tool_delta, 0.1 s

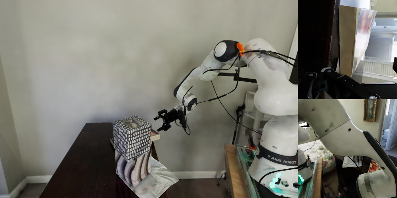R 67 442 928, -82 35 -46, -31 -94 -16, 88. Camera 522, 1 27 96, 100 -5 0

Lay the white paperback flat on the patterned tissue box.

R504484500500500498500
